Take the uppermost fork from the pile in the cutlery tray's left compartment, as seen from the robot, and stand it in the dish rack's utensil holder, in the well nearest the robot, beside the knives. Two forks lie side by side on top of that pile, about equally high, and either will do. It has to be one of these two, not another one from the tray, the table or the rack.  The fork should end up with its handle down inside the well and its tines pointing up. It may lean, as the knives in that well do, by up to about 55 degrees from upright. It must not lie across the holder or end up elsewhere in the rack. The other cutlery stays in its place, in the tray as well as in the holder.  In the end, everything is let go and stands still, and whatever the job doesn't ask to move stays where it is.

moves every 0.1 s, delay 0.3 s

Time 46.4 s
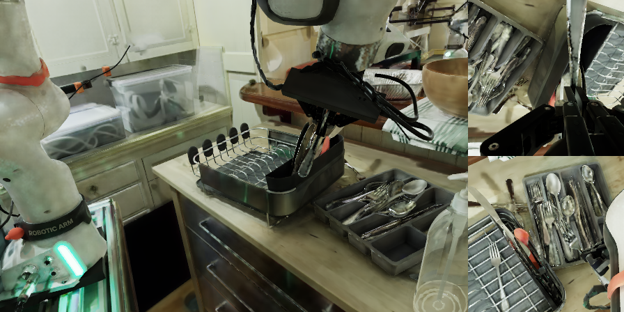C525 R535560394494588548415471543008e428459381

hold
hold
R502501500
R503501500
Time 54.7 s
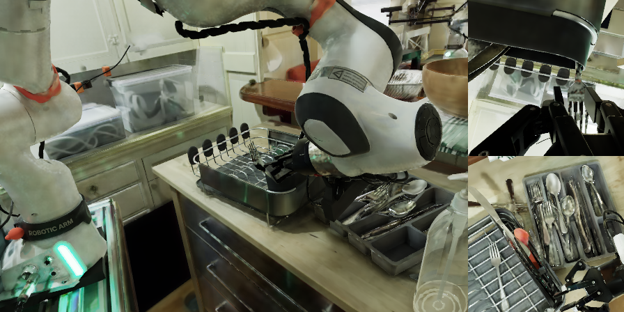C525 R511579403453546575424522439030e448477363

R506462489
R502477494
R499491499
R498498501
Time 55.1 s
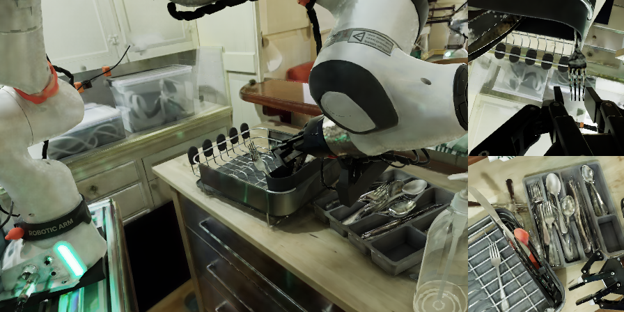C525 R515566396454546576423522440030e446476359

R498500500
R498500500
hold
hold
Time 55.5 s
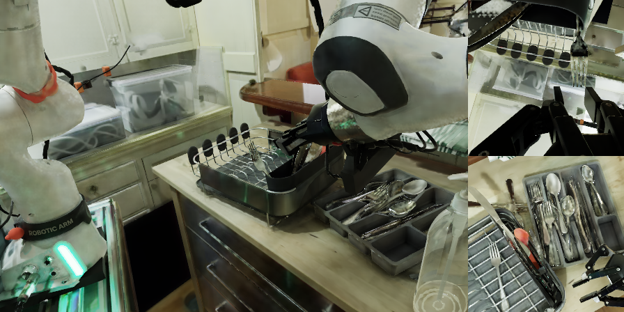C525 R516562395454547575424522439030e445474360

hold
R502500499
R502500499
hold
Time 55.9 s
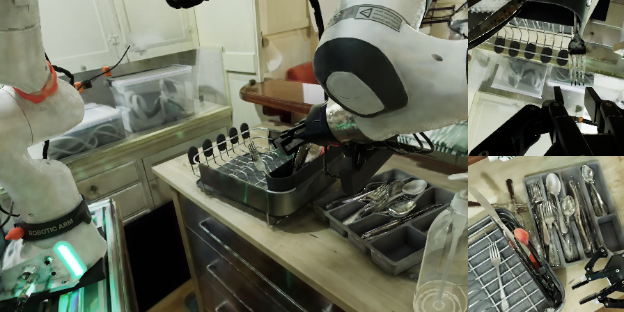C525 R515562395452546575424521439030e445475359

hold
hold
hold
hold
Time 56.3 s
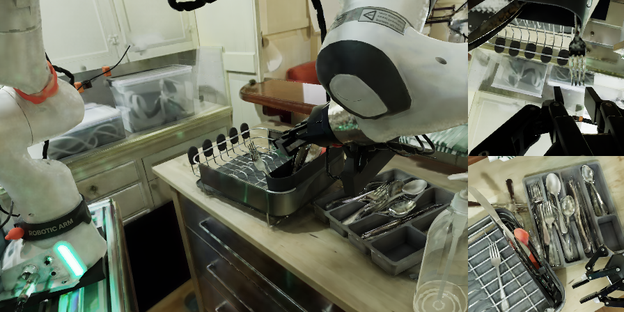C525 R516562395452545575424521439030e445475359

hold
hold
hold
hold
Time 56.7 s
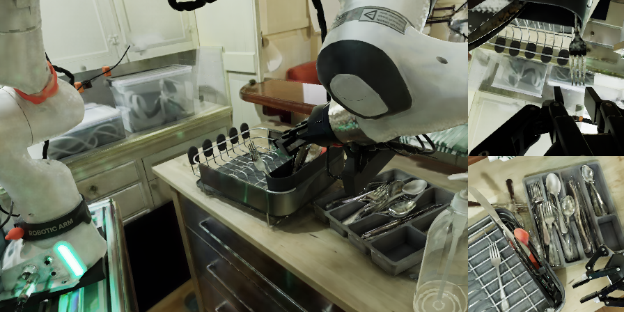C525 R516562395452545575424521439030e445476359

hold
hold
hold
hold
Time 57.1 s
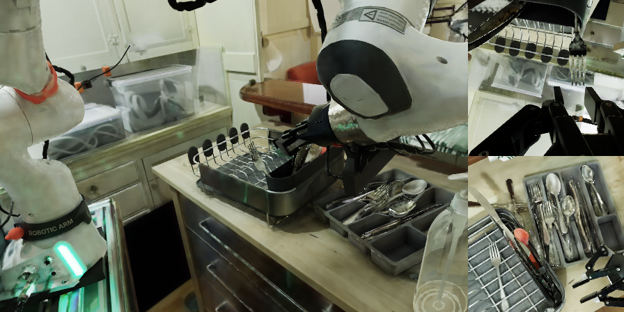C525 R516562395452545575424521439030e445476359

hold
hold
hold
hold
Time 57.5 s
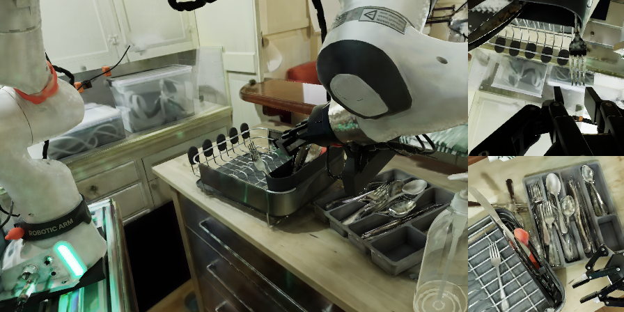C525 R516562395452545575424521439030e445476359

done
